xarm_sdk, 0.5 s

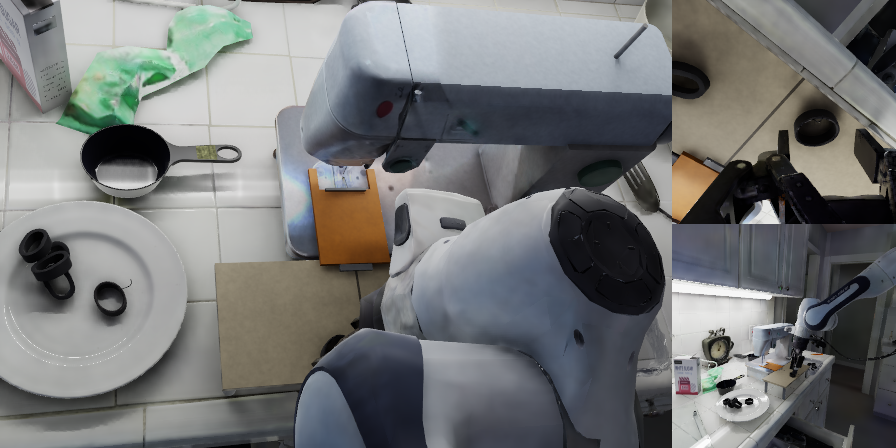R 612 16 107, 14 12 -98, -65 76 0, 53. Camera 457 198 709, 41 -27 -87, -12 -96 25
arm.set_servo_cartesian([612.1, 16.3, 106.6, 179.9, 10.5, -139.5])
arm.set_gripper_position(501)

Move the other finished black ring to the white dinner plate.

arm.set_servo_cartesian([615.4, 17.6, 86.4, 179.6, 9.8, -141.8])
